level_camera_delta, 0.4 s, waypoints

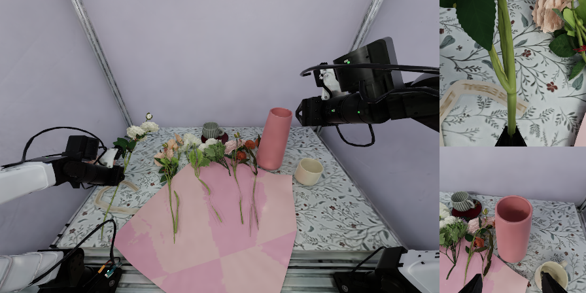R 245 222 407, -8 52 85, 99 -1 10, 55. L -382 481 396, 8 83 56, 99 -2 -11, 2. Camera 579, -1 64 77, 100 1 0

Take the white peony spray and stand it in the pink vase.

R492495502504492503500 L553443516524510485498
